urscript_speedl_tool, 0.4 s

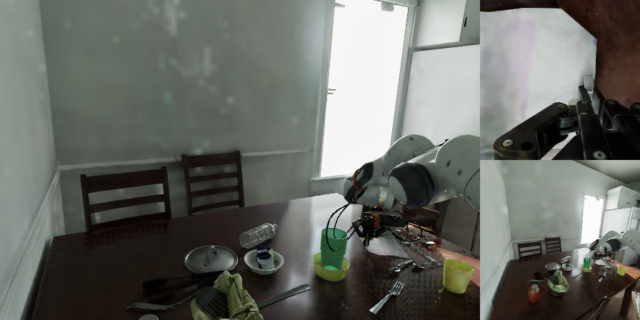R 527 576 1138, 2 98 18, -99 0 11, 9. Camera 592, 1 22 98, 100 -3 0

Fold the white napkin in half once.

speedl(in_tool([-0.024, 0.062, -0.131, 0.00, 0.00, 0.00]), a=5)
rq_move(255)
